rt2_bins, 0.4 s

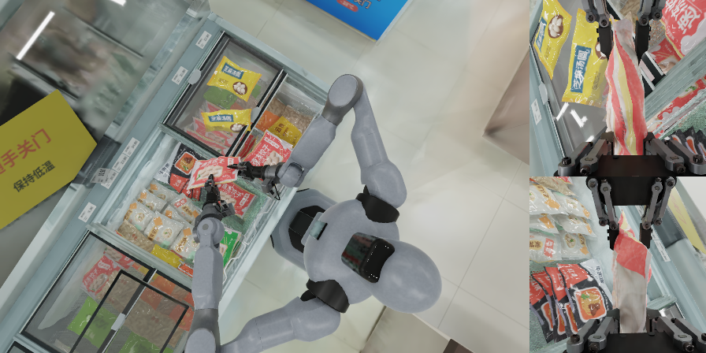R 510 -33 495, 82 32 -48, 57 -40 72, 27. L 555 34 497, 46 -56 -69, -57 41 -72, 27. Camera 320 21 1627, 4 -9 -99, -85 -52 2

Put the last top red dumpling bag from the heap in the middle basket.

0 127 128 128 128 128 128 67 127 128 127 128 128 128 255
